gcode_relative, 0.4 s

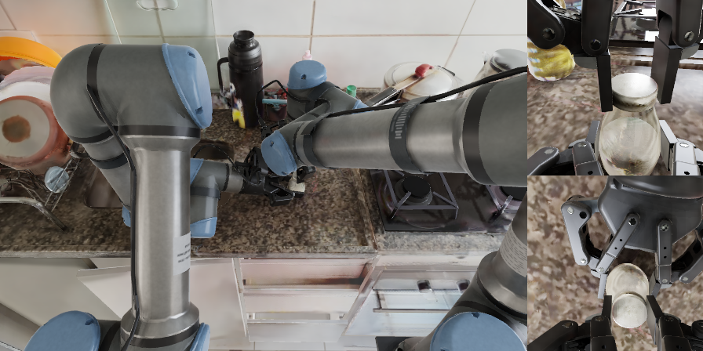R 465 -78 80, 0 0 -100, 94 34 -1, 31. L 467 -81 25, 16 -91 -38, -99 -17 0, 50. Camera -114 1 758, 65 1 -76, 1 -100 -1

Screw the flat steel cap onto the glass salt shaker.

T1 G91 G1 X-0.2 Y0.1 Z-0.4 A0.0 B0.0 C-6.9 S0.4
T2 G91 G1 X0.0 Y0.0 Z0.0 A0.0 B0.0 C0.0 S10.5
